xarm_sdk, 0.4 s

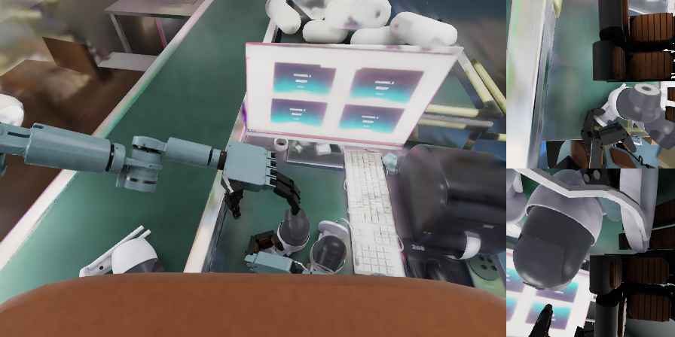R 309 -47 38, 90 -34 -28, -37 -93 -6, 8, tips -68 -90 84, -78 -120 115, -53 -125 110, -14 -81 61, 5 -91 52. L 353 4 172, -12 20 -97, 30 -93 -23, 123, tips -79 55 118, -108 193 102, -84 206 97, -12 82 61, 8 91 52. Base. Camera 62 3 689, 62 2 -79, 1 -100 -1
right.set_servo_cartesian([309.4, -46.9, 37.5, -167.8, -73.3, -33.6])
right.set_gripper_position(48)
right.move_thumb(-67.6, -90.5, 83.8)
right.move_index(-77.9, -119.9, 114.8)
right.move_middle(-52.6, -124.7, 110.4)
right.move_ring(-14.0, -81.0, 60.9)
right.move_little(5.5, -91.5, 52.2)
left.set_servo_cartesian([352.5, 4.5, 172.1, -166.9, 2.6, 18.8])
left.set_gripper_position(713)
left.move_thumb(-78.6, 55.4, 118.3)
left.move_index(-108.3, 192.9, 102.0)
left.move_middle(-83.6, 205.8, 97.4)
left.move_ring(-12.1, 82.4, 60.9)
left.move_little(8.3, 91.4, 52.1)
base.move(0.0, 0.0, 0.0)

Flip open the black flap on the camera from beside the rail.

right.set_servo_cartesian([309.2, -47.0, 37.4, -167.9, -73.3, -33.5])
right.set_gripper_position(0)
right.move_thumb(-68.2, -90.3, 84.5)
right.move_index(-78.3, -120.6, 115.0)
right.move_ring(-14.1, -81.4, 61.7)
right.move_little(5.5, -91.7, 52.8)
left.set_servo_cartesian([345.4, -2.2, 173.8, -168.3, 1.9, 19.7])
left.set_gripper_position(715)
left.move_thumb(-78.9, 55.8, 118.2)
left.move_index(-108.1, 192.5, 102.3)
left.move_middle(-83.3, 205.1, 97.9)
left.move_ring(-12.1, 82.4, 61.0)
left.move_little(8.3, 91.3, 51.9)
base.move(-0.1, -0.2, 0.0)
